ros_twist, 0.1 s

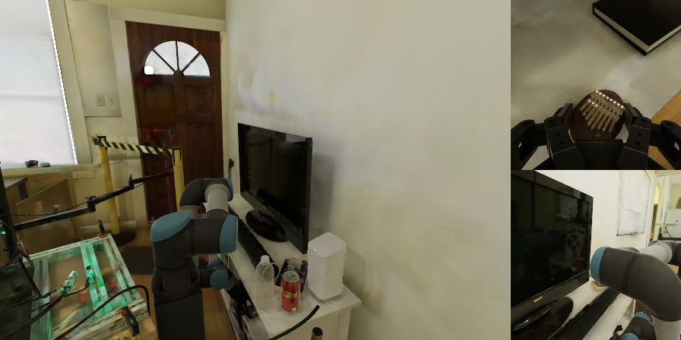R 338 146 -270, 50 -45 -74, -67 -74 0, 58. Camera -44 -722 676, 40 88 -25, 91 -42 0

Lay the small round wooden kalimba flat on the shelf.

twist: {linear: {x: 0.000, y: 0.000, z: 0.000}, angular: {x: 0.00, y: 0.00, z: 0.00}}
gripper: {position: 0.079}
